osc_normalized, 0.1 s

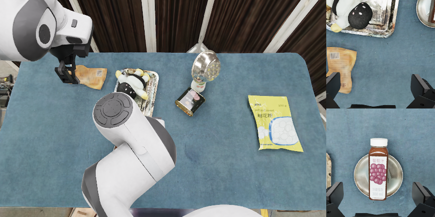R 360 71 206, 3 -1 -100, -100 0 -3, 85. L 558 253 325, 2 1 -100, -100 0 -2, 85. Camera 228 -14 854, 37 1 -93, 5 -100 1

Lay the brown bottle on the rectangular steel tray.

[0.003, 0.010, -0.103, 0.000, 0.000, 0.000, -1.00, 0.000, 0.000, 0.000, 0.000, 0.000, 0.000, -1.00]
